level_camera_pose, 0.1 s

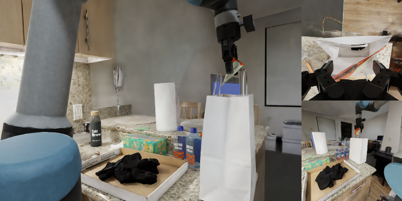R 278 -49 630, 8 100 -6, -55 -1 -83, 79. Camera 366, 0 6 100, 100 3 0
R570488408508600494445499417079

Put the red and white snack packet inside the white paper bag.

R569491407508600494445500417079
